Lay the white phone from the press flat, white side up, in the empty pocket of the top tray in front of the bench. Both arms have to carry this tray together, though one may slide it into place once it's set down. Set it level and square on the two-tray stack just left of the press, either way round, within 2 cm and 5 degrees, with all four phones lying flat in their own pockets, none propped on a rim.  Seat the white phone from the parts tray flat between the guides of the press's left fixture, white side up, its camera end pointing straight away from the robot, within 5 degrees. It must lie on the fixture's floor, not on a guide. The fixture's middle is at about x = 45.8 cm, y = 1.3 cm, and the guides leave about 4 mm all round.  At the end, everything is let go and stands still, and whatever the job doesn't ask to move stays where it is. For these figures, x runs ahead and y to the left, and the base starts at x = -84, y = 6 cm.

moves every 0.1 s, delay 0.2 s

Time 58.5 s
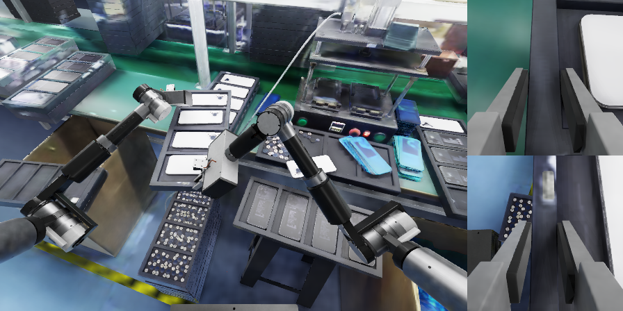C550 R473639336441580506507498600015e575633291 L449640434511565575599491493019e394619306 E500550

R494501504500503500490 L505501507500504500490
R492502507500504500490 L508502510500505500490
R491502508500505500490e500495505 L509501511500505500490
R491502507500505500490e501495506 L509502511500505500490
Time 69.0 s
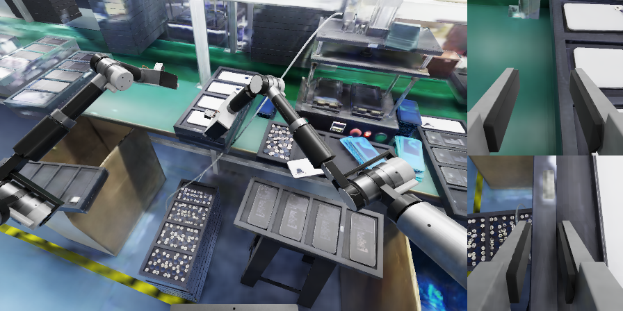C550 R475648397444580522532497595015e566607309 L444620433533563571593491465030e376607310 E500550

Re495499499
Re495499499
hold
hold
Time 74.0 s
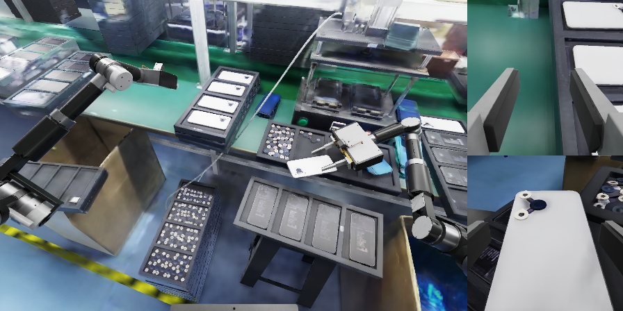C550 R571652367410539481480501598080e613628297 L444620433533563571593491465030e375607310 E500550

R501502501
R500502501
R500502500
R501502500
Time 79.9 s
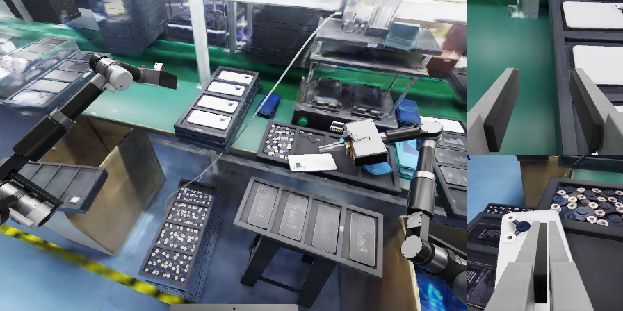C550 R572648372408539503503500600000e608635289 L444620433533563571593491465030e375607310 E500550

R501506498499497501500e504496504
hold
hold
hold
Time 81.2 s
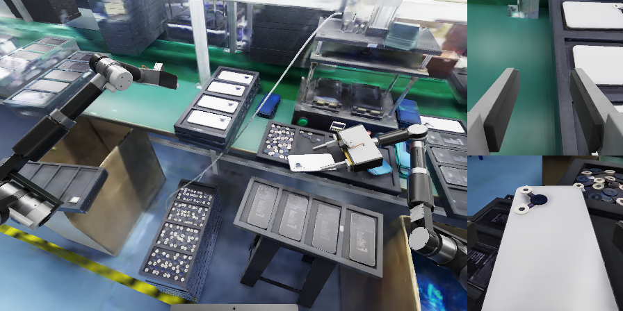C550 R573654371408539495495501600081e611633292 L444620433533563571593491465030e375607310 E500550

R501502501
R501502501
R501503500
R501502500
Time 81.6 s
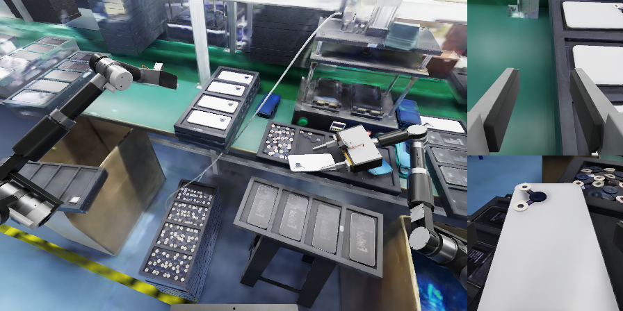C550 R573655371408539495495501600081e611633292 L444620433533563571593491465030e375607310 E500550

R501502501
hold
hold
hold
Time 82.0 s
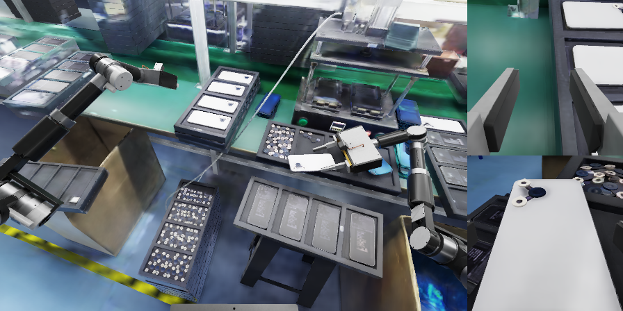C550 R573655371408539495495501600081e612633292 L444620433533563571593491465030e375607310 E500550

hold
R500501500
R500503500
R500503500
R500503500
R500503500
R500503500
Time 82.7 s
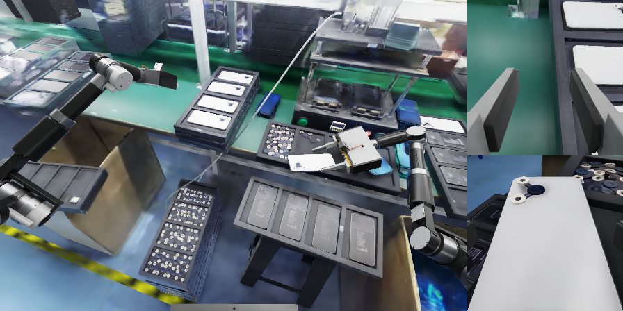C550 R573656371408539495495500600081e612632292 L444620433533563571593491465030e375607310 E500550

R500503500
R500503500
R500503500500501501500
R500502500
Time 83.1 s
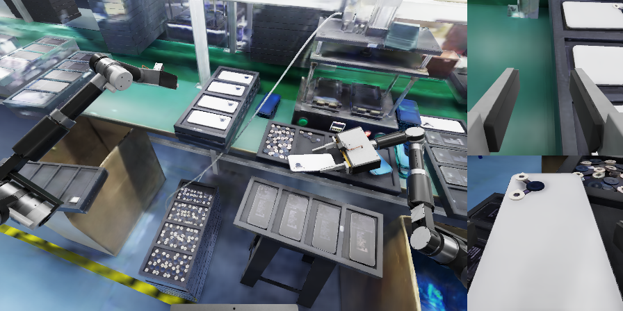C550 R573657371408539495495500600081e612633292 L444620433533563571593491465030e375607310 E500550

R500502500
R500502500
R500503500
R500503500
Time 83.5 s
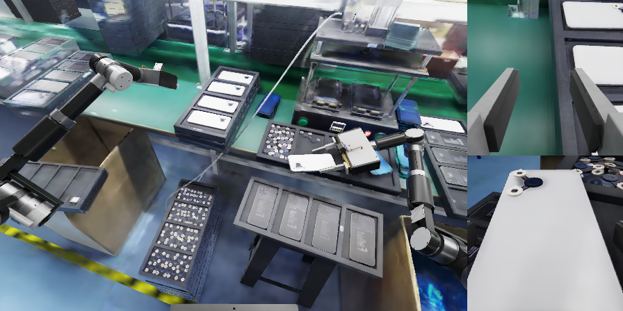C550 R573658372408539496496500600081e612633292 L444620433533563571593491465030e375607310 E500550

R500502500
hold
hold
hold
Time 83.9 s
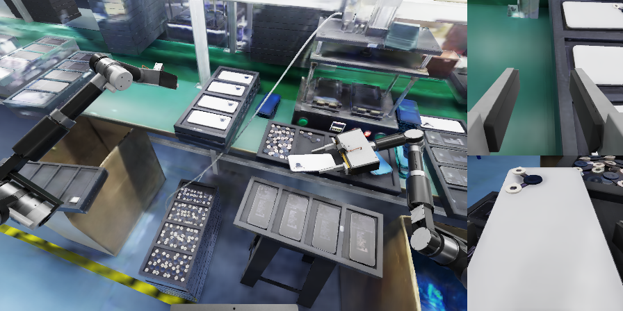C550 R573659372408539496496500600081e612633292 L444620433533563571593491465030e375607310 E500550

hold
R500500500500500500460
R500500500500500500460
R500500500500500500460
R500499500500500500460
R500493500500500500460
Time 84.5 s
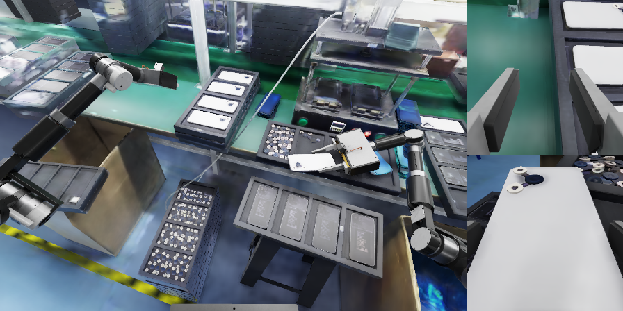C550 R573659372408538496496500600074e612633292 L444620433533563571593491465030e375607310 E500550

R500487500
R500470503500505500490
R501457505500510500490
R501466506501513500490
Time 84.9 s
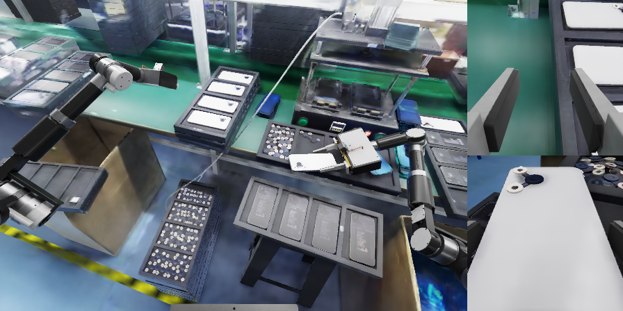C550 R574653372408539499499501600074e611634290 L444620433533563571593491465030e375607310 E500550

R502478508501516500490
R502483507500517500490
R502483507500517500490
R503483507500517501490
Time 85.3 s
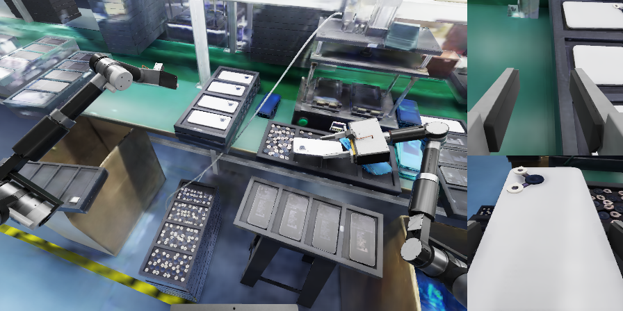C550 R575642375410540520522501598074e605638285 L444620433533563571593491465030e375607310 E500550

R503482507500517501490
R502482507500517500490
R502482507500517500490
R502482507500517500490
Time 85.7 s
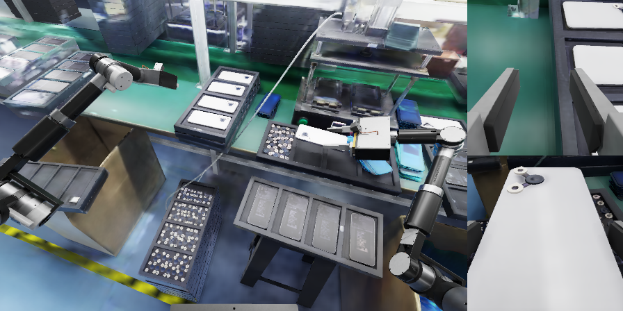C550 R577634379419540542547501589074e598643279 L444620433533563571593491465030e375607310 E500550

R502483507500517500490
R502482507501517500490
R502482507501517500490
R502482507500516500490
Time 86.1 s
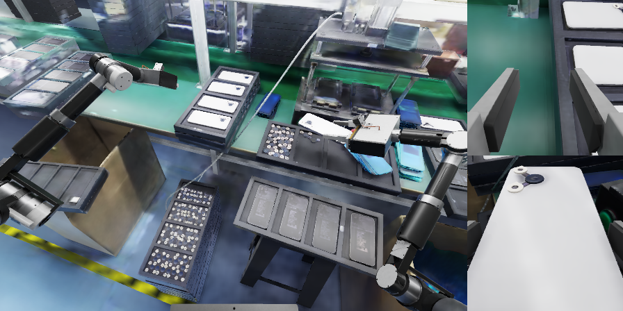C550 R579627383433540562568501573074e589645274 L444620433533563571593491465030e375607310 E500550

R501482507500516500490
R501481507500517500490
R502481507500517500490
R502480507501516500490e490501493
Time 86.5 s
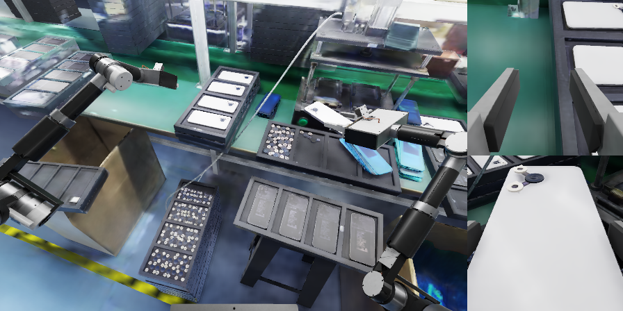C550 R581620387451541577585501553074e581646271 L444620433533563571593491465030e375607310 E500550

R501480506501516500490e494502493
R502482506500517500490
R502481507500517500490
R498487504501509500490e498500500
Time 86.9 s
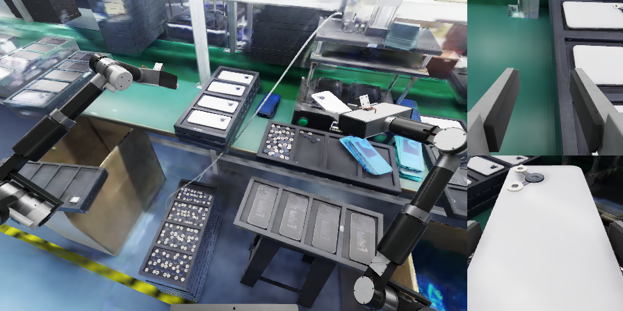C550 R583612390476541588597500526074e575646269 L444620433533563571593491465030e375607310 E500550

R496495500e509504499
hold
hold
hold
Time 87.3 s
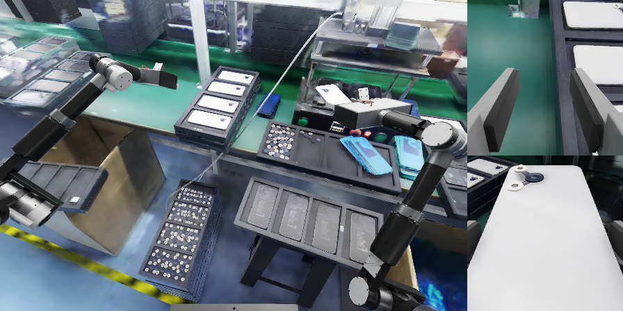C550 R582610391480541589598500522074e573645269 L444620433533563571593491465030e375607310 E500550

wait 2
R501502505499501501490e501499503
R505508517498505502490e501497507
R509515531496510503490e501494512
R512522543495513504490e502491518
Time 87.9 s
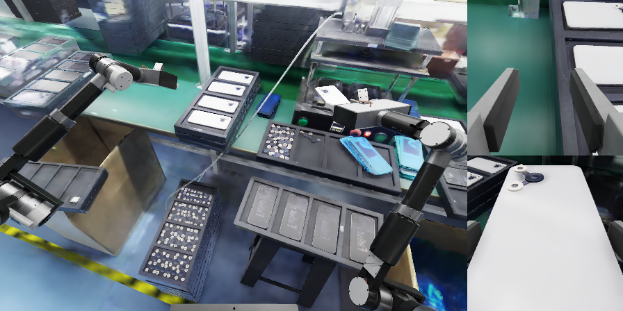C550 R583611394483541589598502518074e574644271 L444620433533563571593491465030e375607310 E500550

R513525550495515504490e503489522
R513525553496517502490e504487524
R512522554498517499490e504485525
R510519552500515497490e504484525
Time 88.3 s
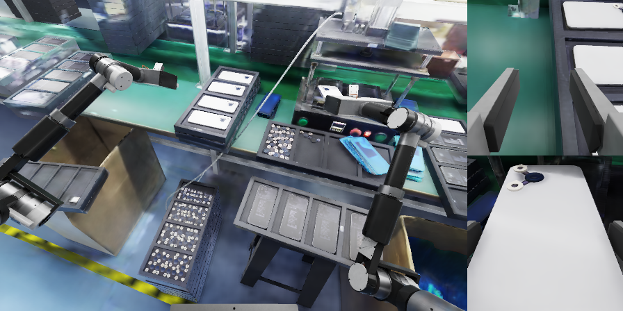C550 R590623417505548588599508490074e575640279 L444620433533563571593491465030e375607310 E500550

R507514547503513496490e503484523
R504509540504510495490e503485520
R502505533504507495490e503487518
R501502525503504496490e502489514
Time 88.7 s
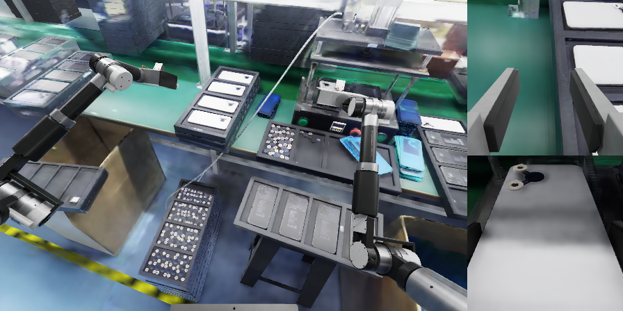C550 R593629434522544587596503474074e576635287 L444620433533563571593491465030e375607310 E500550

R500500514502502498490e501493508
R499500505e501498503
hold
hold
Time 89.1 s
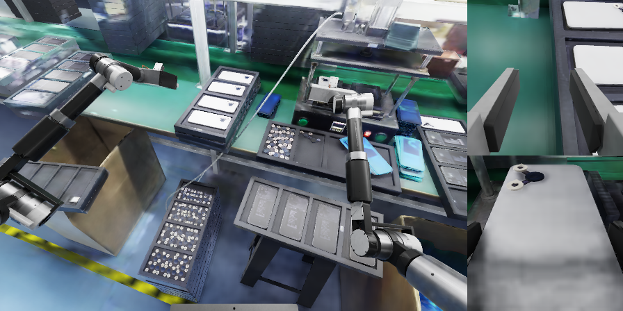C550 R593630441527541587595501470074e577631292 L444620433533563571593491465030e375607310 E500550

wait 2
R502500501
R503501502
R503501502
R502501502500500499490
R502501502e509502501
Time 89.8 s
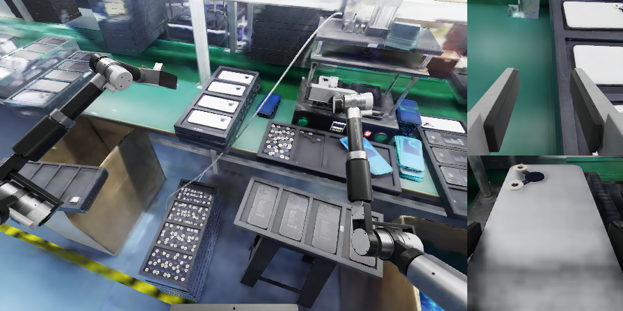C550 R594630441528541587595501470074e578631292 L444620433533563571593491465030e375607310 E500550

R502501501e510502501
R503500501
R502500501
R502500501
